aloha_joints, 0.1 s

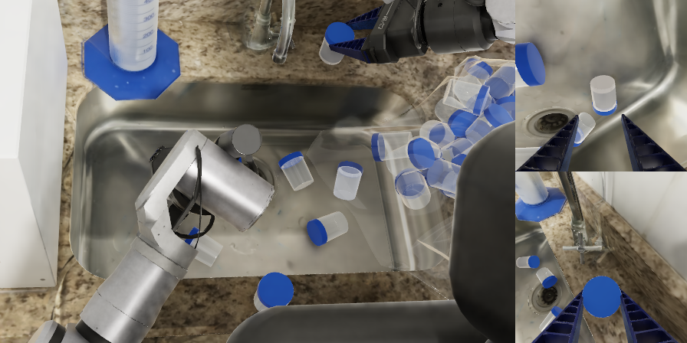R joints -69 -43 49 -51 -107 52 -145, 594 -102 225, 38 66 -64, 87 -50 0, 45. L joints -23 15 -25 -104 2 91 -88, 413 143 76, 38 11 -92, 53 79 31, 57. Camera 3 207 954, 43 -19 -88, -8 -98 17
[-0.398, 0.265, -0.438, -1.823, 0.035, 1.584, -1.534, 0.55, -1.212, -0.756, 0.858, -0.895, -1.865, 0.907, -2.529, 0.43]

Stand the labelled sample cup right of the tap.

[-0.423, 0.260, -0.472, -1.764, -0.015, 1.578, -1.616, 0.53, -1.212, -0.756, 0.858, -0.894, -1.865, 0.907, -2.530, 0.31]
